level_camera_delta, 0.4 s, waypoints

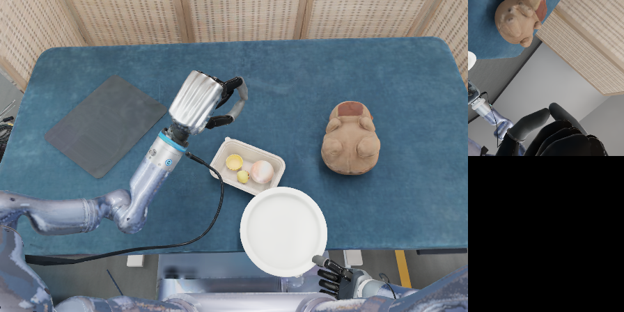R 165 790 131, -68 12 72, 18 98 0, 2, tips 0 99 105, -21 107 140, -23 84 87, -35 87 69, -52 89 61. L 12 529 381, 97 22 -5, 20 -73 65, 0, tips 19 103 97, 50 113 131, 41 86 80, 48 89 59, 62 90 47. Camera 844, -2 89 45, 100 2 0

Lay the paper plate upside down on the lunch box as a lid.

R505454496500500500498t500500500l500500500 L500500500500500500500t500500500i500499500l500500500
